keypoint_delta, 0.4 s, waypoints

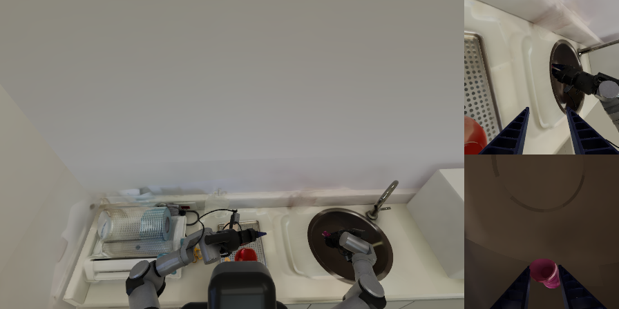R 482 1274 593, -2 87 50, -90 20 -38, 35. L 94 1034 492, 77 49 41, 58 -80 -14, 48. Camera 1191, -2 72 69, 100 3 0

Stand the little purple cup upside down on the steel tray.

R473396480426493511450484492 L500500500503496499497504501
